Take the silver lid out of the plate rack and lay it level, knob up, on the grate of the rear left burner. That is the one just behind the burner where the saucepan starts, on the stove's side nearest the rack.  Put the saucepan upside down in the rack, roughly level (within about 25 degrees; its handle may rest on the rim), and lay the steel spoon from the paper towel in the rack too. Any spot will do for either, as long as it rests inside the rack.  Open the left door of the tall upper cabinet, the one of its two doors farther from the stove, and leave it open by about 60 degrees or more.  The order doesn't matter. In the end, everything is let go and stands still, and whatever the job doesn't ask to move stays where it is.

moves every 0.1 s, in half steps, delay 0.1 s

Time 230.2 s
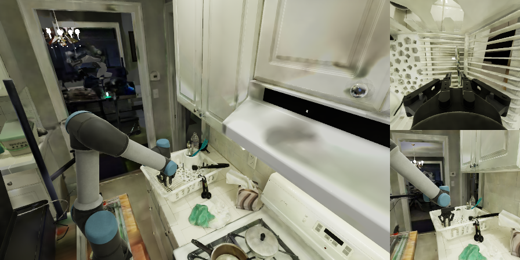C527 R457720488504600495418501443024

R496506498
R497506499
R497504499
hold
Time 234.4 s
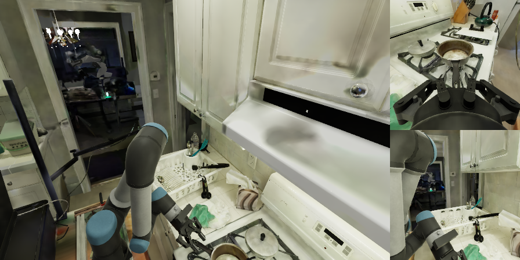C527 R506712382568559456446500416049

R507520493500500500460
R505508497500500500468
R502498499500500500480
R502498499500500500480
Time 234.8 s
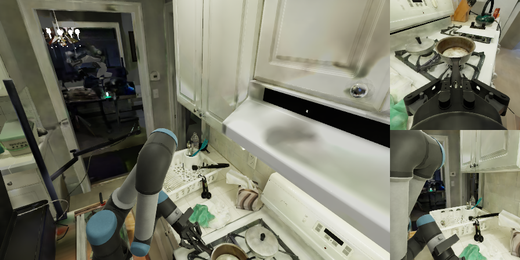C527 R507716381568559457446500416020

R502498499500500500480
hold
hold
hold
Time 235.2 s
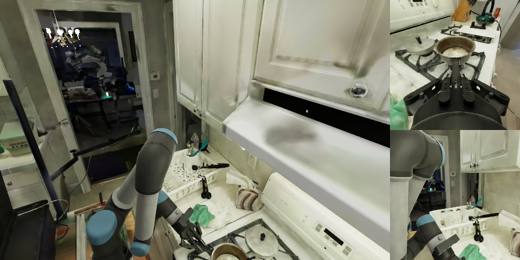C527 R507716381568559457446500416020

hold
R498478501
R499456503
R498420511
R496402519
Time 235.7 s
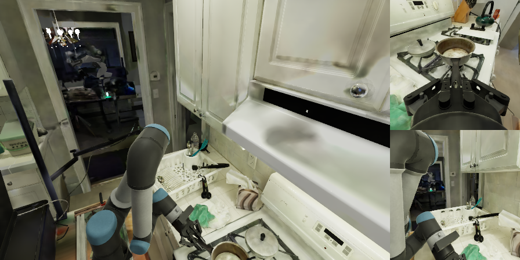C527 R507711381568559457446500416020

R495410521
R497432514
R500468507
R499486503
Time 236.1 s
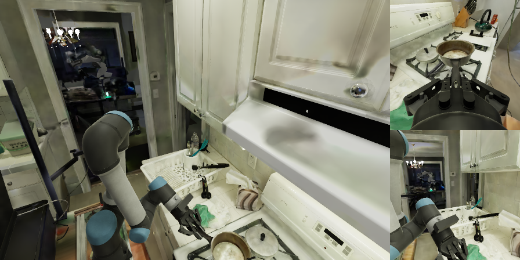C527 R506697384568559457446500416020

hold
hold
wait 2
R497486517507502493490
R493470532515506487490
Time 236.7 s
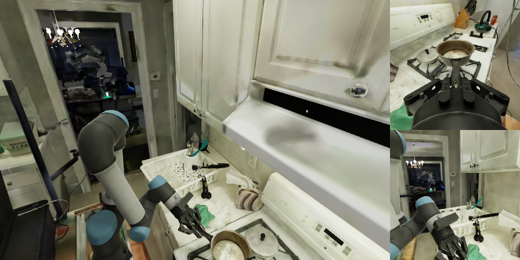C527 R506696385568559457446501416020

R483442563531510474490
R478424581541512467490
R471408603552512459490
R470404608558512457490
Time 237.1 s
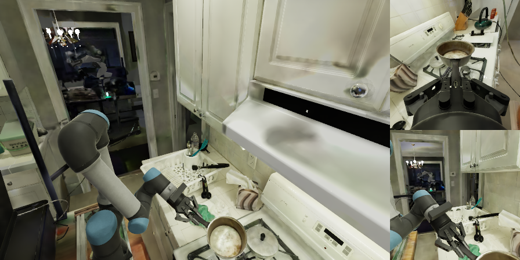C527 R503685396575555464443526422020

R465404614566512459490
R463406615570510461490
R459412616575508465490
R457418617577506467490
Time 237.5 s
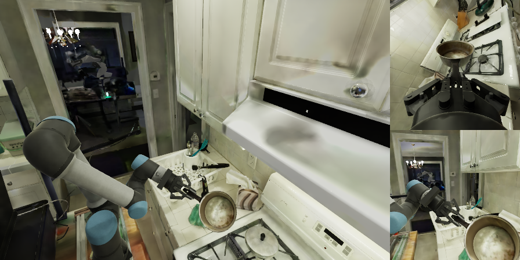C527 R497668417586546480451569447020

R450430615581504473490
R448440611581502476490
R443452607584498481490
R442460606585498485490
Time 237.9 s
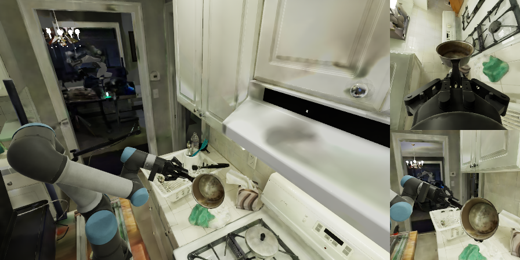C527 R488656438593536499464593491020

R437472602585494492490
R435480603585494497490
R430494599584490502490
R429500598585490507490
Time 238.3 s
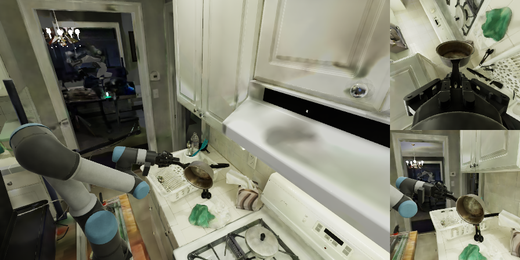C527 R476651457595526519468586540020

R426510593583488515490
R424516594582486521490
R420524592578486529490
R417526591577484534490
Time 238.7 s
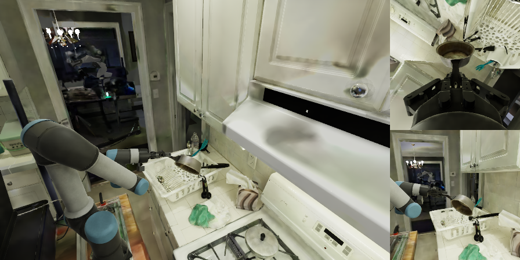C527 R462653474590520539457550575020

R425546586570486534490
R433566583564486533490
R467596557538492520490
R493608532517496510490
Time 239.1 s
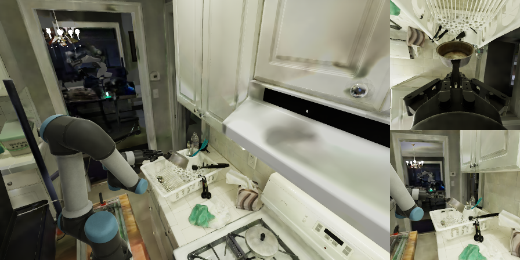C527 R449662489582517555444505583020

R511592512
R508568509
R505530504
R504514502
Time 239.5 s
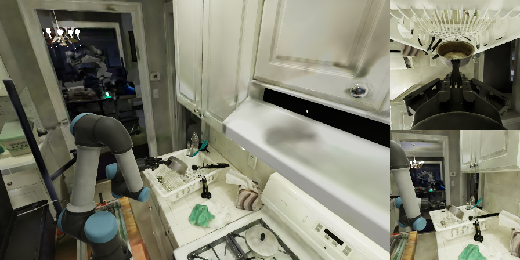C527 R450677492581517556443500582020

hold
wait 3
R501514502
R501528502
R504542502
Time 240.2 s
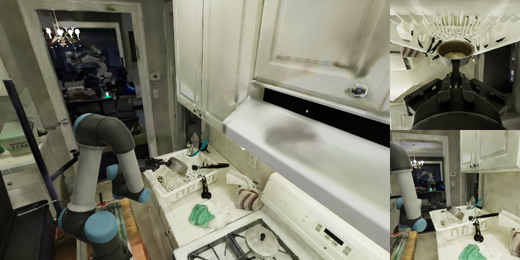C527 R450680492581517556443500582020

R504542502
R500542500498500504490
R496540498496500508490
R490538492488500518490
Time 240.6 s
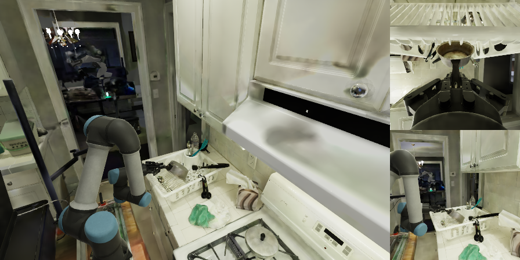C527 R451687493581519556443500582020

R486536490483498524490
R481536486480498528490
R482536488480500528490
R482536488480500528490
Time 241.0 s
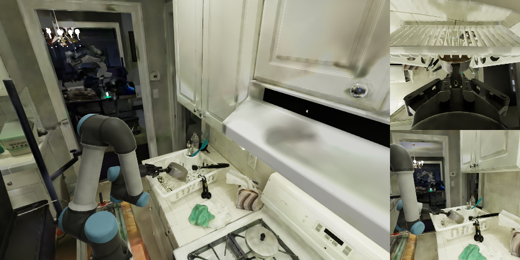C527 R448694491576536554443500582020

R484534487480500528490
R484536487480500528490
R484538487480500528490
R486536490481500525490
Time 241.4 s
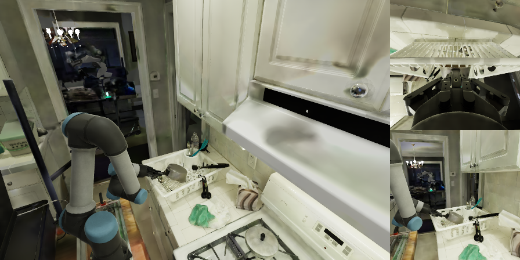C527 R445700489568555548443500582020

R488532489484500523490
R493518493490500514522
R497508495497500507522
R499502498498500501522
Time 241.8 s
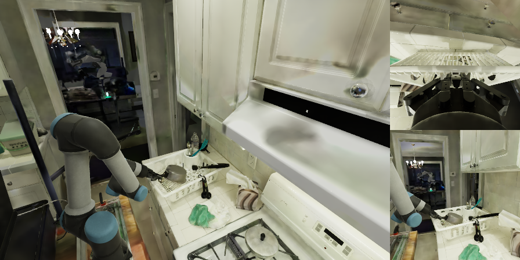C527 R444704488561567543443500582025

R499502498500500500513
hold
hold
hold
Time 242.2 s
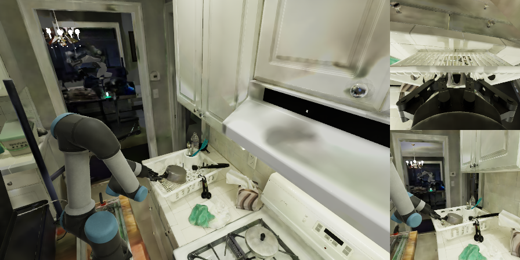C527 R444705488561567543443500582042

hold
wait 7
R496480498
R493462497
R492422496504502502513
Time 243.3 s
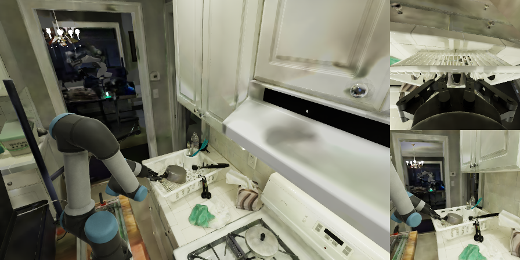C527 R443703487561567543443500582042

R495396496508504502513
R518372512532514504511
R541370528552524505500
R558370538567530509500
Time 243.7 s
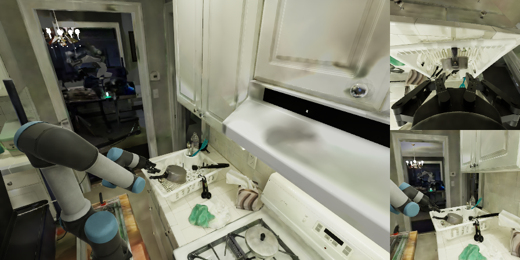C527 R444685488562563547447489584055

R559370540567532509500
R562370540570532510500
R562370540570532510500
R562370537570532510500
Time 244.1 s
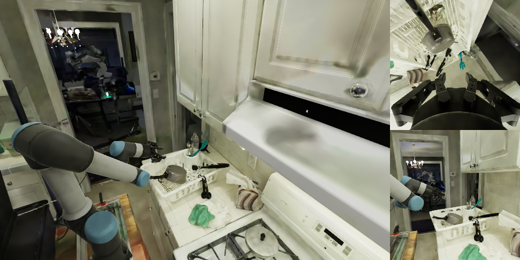C527 R455661495569544557466450580055

R561370538568532511500
R562372537570532510500
R562374537569532508500
R562374537569532508500
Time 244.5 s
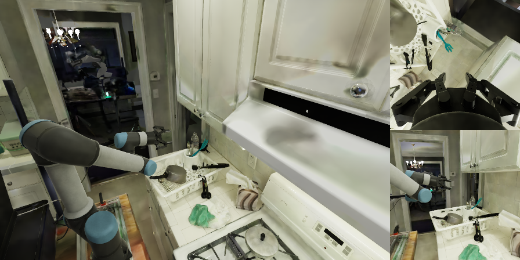C527 R466637502579523557484417554055

R561374538567532509500
R555386535563528510500
R549398532557526509500
R536426524542518508500
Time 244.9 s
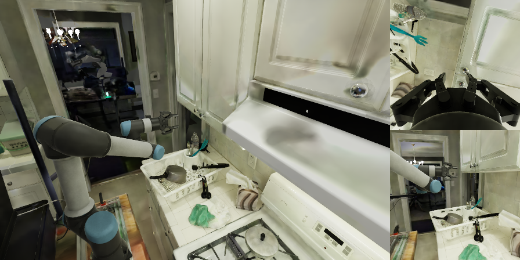C527 R476615508589505546497402517055

R525446519529514504500
R513478508513506501500
R506492505
hold
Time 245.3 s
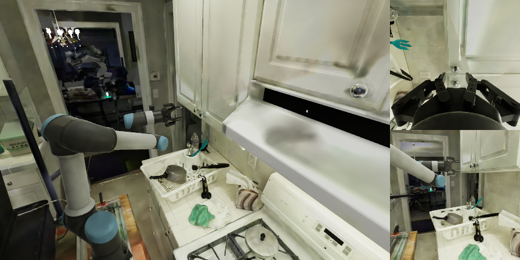C527 R481606511592500539500400500055

hold
hold
R524500510500500500489
R546500517500500500489
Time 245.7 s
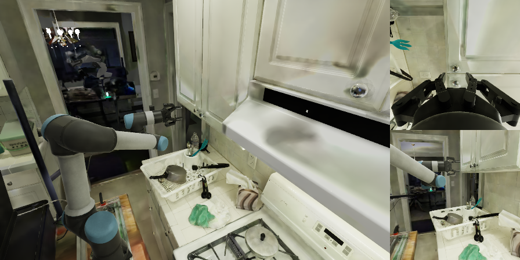C527 R481606511592500540500400500054

R569498525500500500490
R578498529
R570498527
R555500520
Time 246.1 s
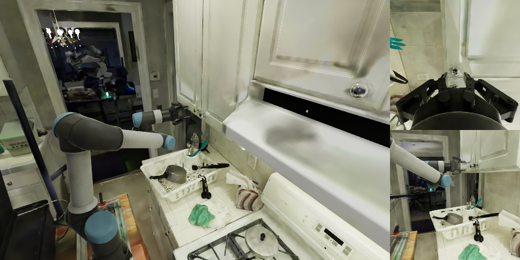C527 R493605515592500540500400500044

R540502516
R540502516
R524502510
R512500504
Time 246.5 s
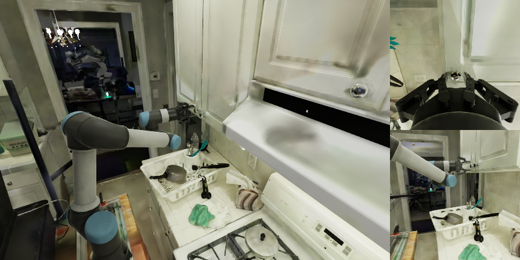C527 R500606518592500540500400500044

hold
hold
hold
R502500499500500500460
R500500500500500500460
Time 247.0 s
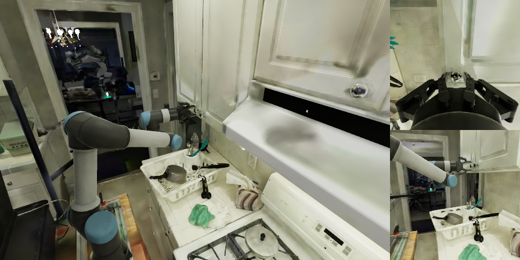C527 R501606519592500540500400500042

R500498500500500500460
R500500500498500501472
R500502500498500501472
R500502500500500500472
